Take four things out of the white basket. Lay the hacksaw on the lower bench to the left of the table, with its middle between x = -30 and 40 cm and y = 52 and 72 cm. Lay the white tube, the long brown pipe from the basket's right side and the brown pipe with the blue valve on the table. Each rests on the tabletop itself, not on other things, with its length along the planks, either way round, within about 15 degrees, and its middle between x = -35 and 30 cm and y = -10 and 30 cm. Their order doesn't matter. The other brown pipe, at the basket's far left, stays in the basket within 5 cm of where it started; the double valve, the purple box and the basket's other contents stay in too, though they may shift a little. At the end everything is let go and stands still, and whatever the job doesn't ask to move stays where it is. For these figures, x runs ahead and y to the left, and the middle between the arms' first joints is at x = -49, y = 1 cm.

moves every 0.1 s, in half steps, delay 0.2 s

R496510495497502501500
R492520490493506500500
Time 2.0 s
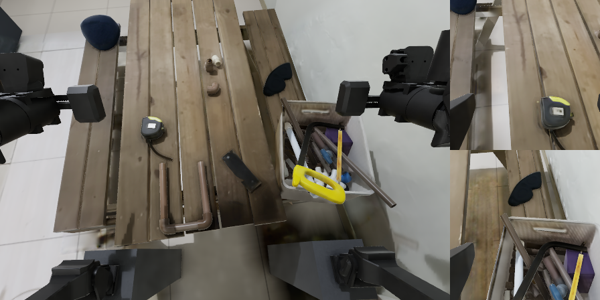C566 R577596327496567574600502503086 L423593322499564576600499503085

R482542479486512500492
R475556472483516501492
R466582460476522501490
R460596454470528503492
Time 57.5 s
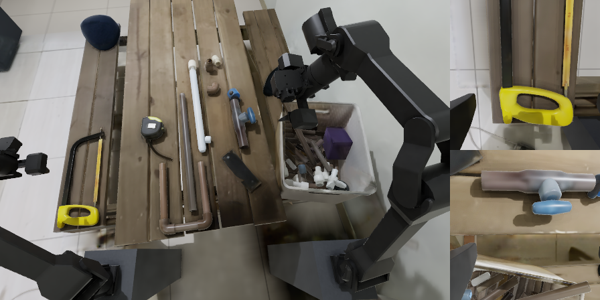C566 R537624338462592511488483598083 L345673306500600509599499513084

hold
hold
hold
hold
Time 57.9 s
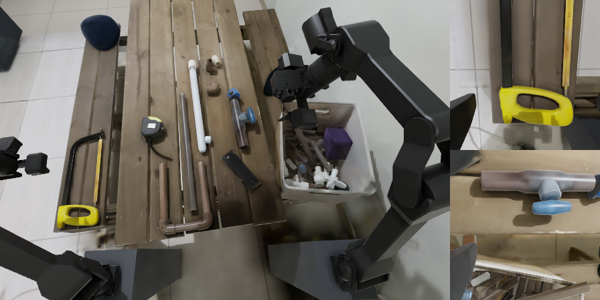C566 R537624338462592511488483598083 L345673306500600509599499513084

hold
hold
hold
hold
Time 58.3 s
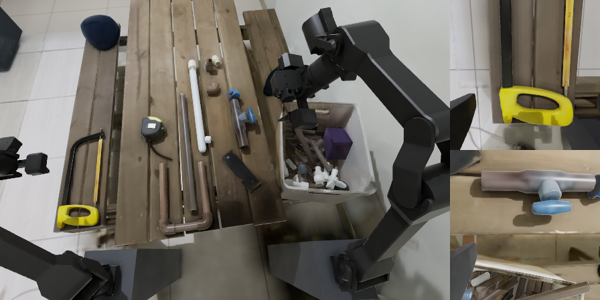C566 R537624338462592511488483598083 L345673306500600509599499513084

done
